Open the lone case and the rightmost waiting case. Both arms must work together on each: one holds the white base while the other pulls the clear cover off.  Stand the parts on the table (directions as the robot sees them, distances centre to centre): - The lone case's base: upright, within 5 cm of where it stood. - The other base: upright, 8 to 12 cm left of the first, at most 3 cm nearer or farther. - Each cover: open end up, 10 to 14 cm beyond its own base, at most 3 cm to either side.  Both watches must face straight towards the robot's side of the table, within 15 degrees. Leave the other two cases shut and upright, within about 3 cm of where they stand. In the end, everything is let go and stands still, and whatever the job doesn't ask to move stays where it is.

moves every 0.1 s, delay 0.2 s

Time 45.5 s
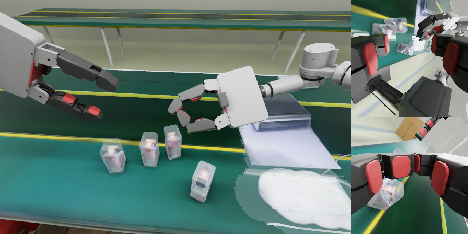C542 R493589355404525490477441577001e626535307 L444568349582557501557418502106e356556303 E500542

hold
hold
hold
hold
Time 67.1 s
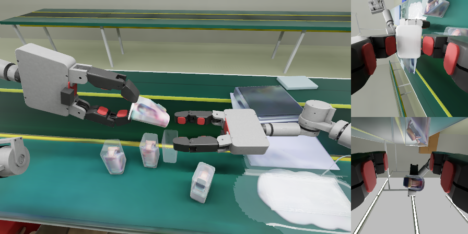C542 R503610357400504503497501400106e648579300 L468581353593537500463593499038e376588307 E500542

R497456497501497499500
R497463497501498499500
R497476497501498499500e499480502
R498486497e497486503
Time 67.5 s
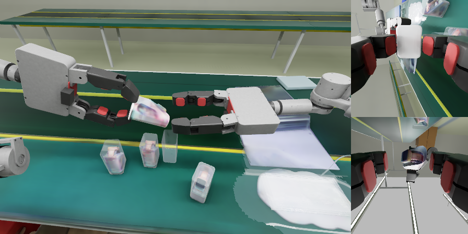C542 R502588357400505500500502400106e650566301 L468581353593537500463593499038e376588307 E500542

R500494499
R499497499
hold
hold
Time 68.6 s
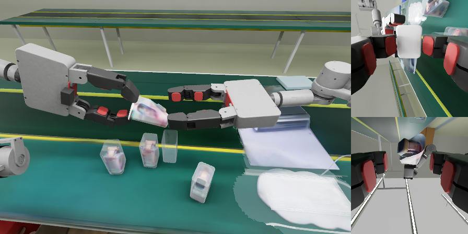C542 R498582355400507497503502400106e648560302 L468581353593537500463593499038e376588307 E500542

R457504498
R469503498500500499460
R481501498500500499460
R491501500500500500460 L500499500500500500487
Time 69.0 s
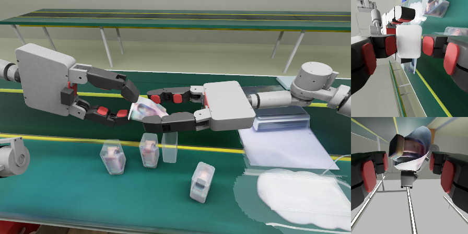C542 R480583353400509498502500400087e639559308 L468581353593538500462593500038e376588307 E500542

R497500500500500500460 L500500500500500500487
R500500500501500500460 L500500500499500500493
R500500500501500500460 L500500500499500500493
R500500500501500500460 L500500500500500500493
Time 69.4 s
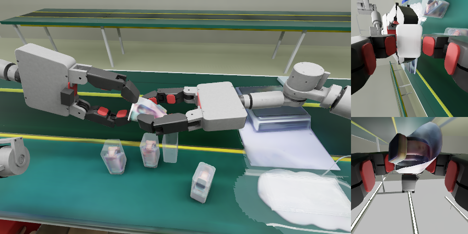C542 R476583353400509498502498400053e637558309 L468581352593537499463593501036e376588307 E500542

R500500500501500500460
R500501500501500500460
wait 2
L500500500500500500540
L500500500499500500540
L500500500500500500540
R500499500498500500462 L500500499502500500534
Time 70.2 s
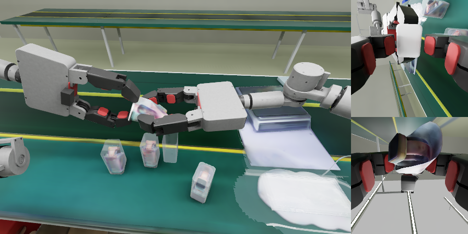C542 R476583353400509498502501400050e637558309 L468581352593537499463593499060e376588307 E500542

R500499500499500500464 L500500500501500500523
R500500500500500500464
R500500500500500500464
hold
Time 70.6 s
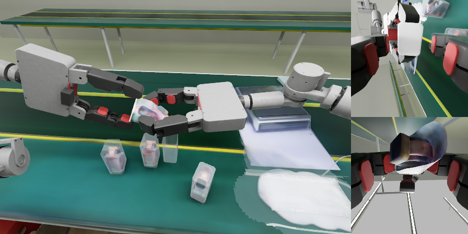C542 R476584353401510498502500400046e637558309 L468581352593537499463593499106e376589307 E500542

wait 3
L496499500
R501500500 L492498500
R504500500499500500490 L482496500
R507499500498500499490 L474495500
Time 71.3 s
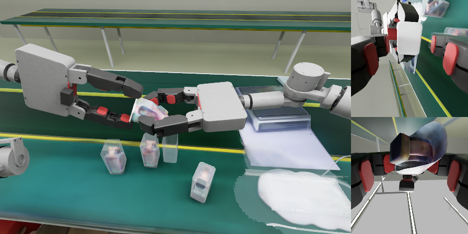C542 R476584353401510498502500400046e637558309 L467581353593537500463593499106e375588307 E500542

R511499497490502496490 L467493500
R514498494482503494490 L464492500
R515497491472506491490 L468492499
R514498489464508487490 L473492498
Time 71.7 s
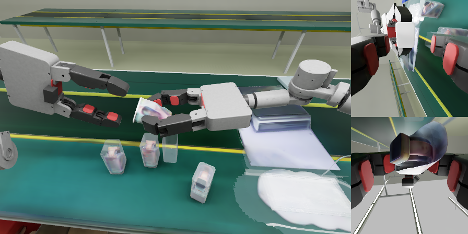C542 R479584352401512498501493400046e639555308 L458580353593537500463593499106e370584306 E500542

R511501487456512485490 L485494497500500502500
R508498484453516484490 L494495496e489490497
R506498483454520484490 L502496496500500502500e492495497
R506498484455522484490 L506496496500500502500
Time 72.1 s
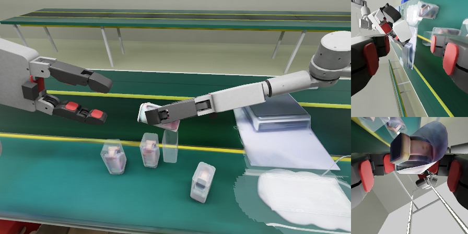C542 R485584348404529500484445418046e640533302 L447577352592538500462592499106e364578305 E500542

R506498483456525484490 L508497495500500503500
R506499483457527484490 L509497495
R506500482459530485490 L509497495500500502500
R507502483460532485490 L509497495500500503500
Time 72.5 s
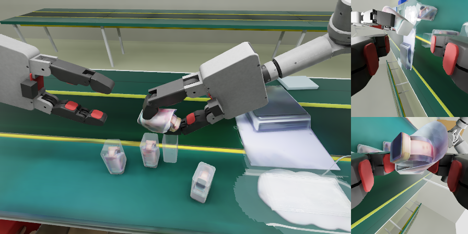C542 R488584341414551502449416481045e626505289 L448575350591542500458591499106e363577305 E500542

R506509483462535485490 L508497496
R506517483464537484490e443484469 L508497496500500502500e497495500
R506528482467538485490 L506498497e495495499
R506536482470538486490 L504498498
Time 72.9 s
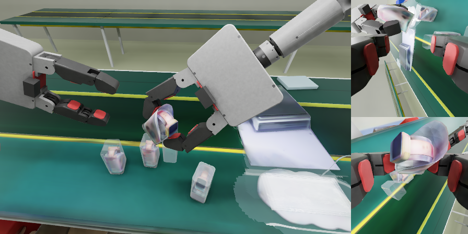C542 R490585334428570503443440556045e605490274 L452574348590544500456590499106e364576306 E500542

R505544486477533488490 L502499499
R504548489482528490490 L501500499500500501500
R503550493489519493490e485508507
R502550496494512496490e495508514
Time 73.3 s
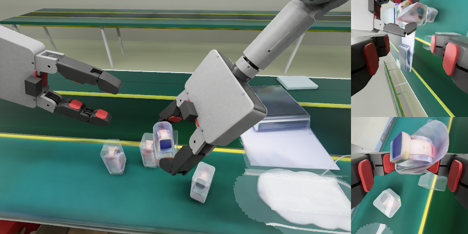C542 R492600326446584502478483596045e583489265 L454573347589545500455589500106e363575305 E500542

R501548499497505498490
R500548501
R500545502
R500541504 Le494497498
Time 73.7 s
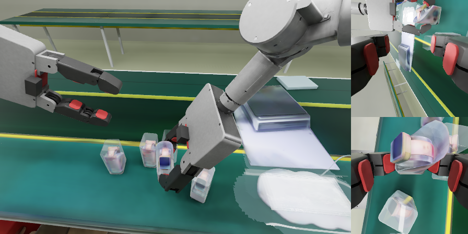C542 R493622324452588502498496600044e578493270 L454573347589546500454589500106e363575305 E500542

R500531504 Le494497497
R500523504
R500513503e509506514
R500505501e512503511
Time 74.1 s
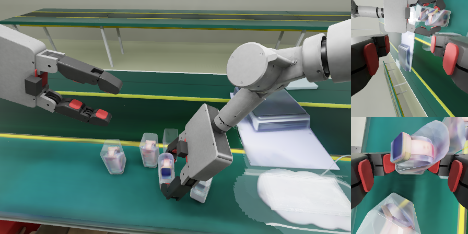C542 R493637326453588502498497600044e577497279 L454573347589546500454589499106e362574305 E500542

R501502501
hold
hold
hold
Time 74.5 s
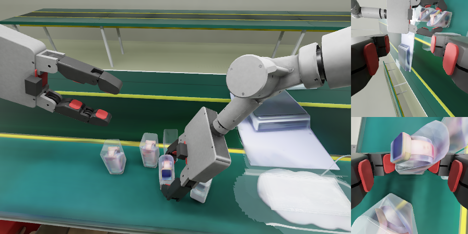C542 R493640327453588502498496600044e580499283 L454573347589546500454589500106e362574305 E500542

hold
R500502500501501500490
R499505500501502499490
R499508499500503498490
R499509500500503498490e498503502
R499505500500502499540e505503506
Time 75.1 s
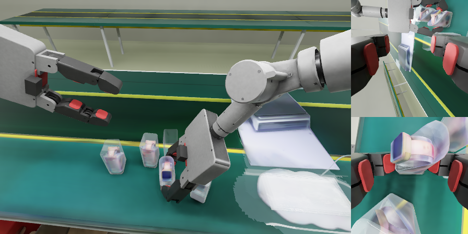C542 R493642326454589503499496600044e579499282 L454573347589546500454589500106e361574305 E500542

R499500501500500500540
R501499500500499500540
R502497500500500500531
R502495500500500500540
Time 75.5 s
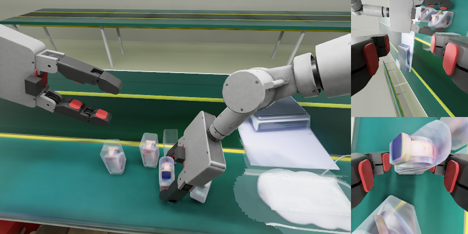C542 R493644327455589505502496600077e579500283 L454573347589546500454589500106e361574305 E500542

R502494499500500500513e512498503
R504486499e516495500
R505478500
R506466500
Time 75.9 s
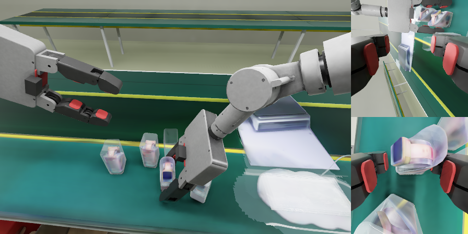C542 R494641326455589505502496600106e582499283 L454573347589546500454589500106e361574305 E500542

R508458499
R510454500501500503500
R511455499501500505500e539488489
R517463499501501512500e561493495
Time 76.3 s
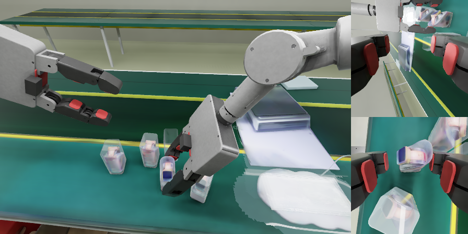C542 R497627326454589505502495600106e590494279 L454573347589546500454589500106e361574305 E500542

R523471501501501517500
R531484501501502523500
R537492501501503529500
R545498498501505531500
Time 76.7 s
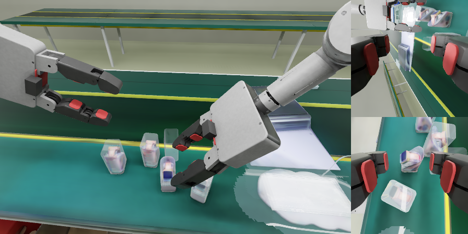C542 R504614325442581506503495600106e611491276 L454573347589546500454589500106e361574305 E500542

R549498496501507532500
R550497495502509532500
R549501489503510530500e559597434
R543506486502512525500e530565442
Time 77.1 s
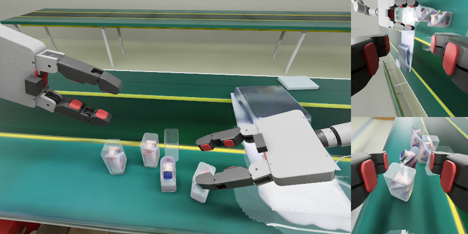C542 R524612324411543513512495599106e664526270 L454573347589546500454589500106e362574305 E500542

R535511484501512521500
R524517484501512514500
R514524485500512508500
R506528486499509504500
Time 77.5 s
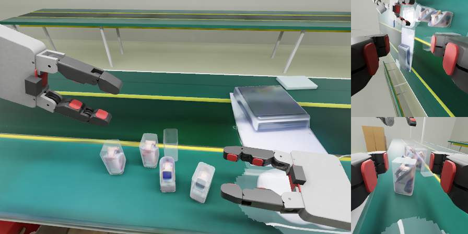C542 R539614319404512526526497597106e679553252 L454573347589546500454589500106e361574305 E500542

R502533489499507502500
R500533493499505501500
R500529495499503500500
R500522497
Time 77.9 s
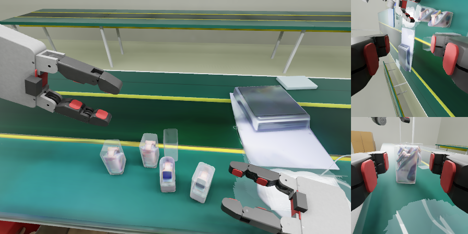C542 R543627313408506540539498592106e679562256 L454573347589546500454589500106e361574305 E500542

R499515499
R499508500
R500502500
hold
